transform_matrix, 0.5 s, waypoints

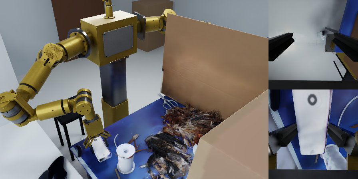R 337 -399 48, 1 10 -99, 21 97 10, 71. L 349 489 143, 0 2 -100, 1 -100 -2, 91. Camera 1036 -784 966, -61 55 -56, 67 74 0
right matrix: -0.978 0.207 0.014 0.337 0.207 0.973 0.103 -0.399 0.008 0.103 -0.995 0.048; gripper: 0.071
left matrix: 1.000 0.006 -0.002 0.349 0.006 -1.000 0.022 0.489 -0.002 -0.022 -1.000 0.143; gripper: 0.091

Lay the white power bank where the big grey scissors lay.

right matrix: -0.978 0.208 0.017 0.338 0.209 0.973 0.099 -0.400 0.004 0.100 -0.995 0.019; gripper: 0.052
left matrix: 1.000 0.006 -0.001 0.349 0.006 -1.000 0.021 0.489 -0.001 -0.021 -1.000 0.143
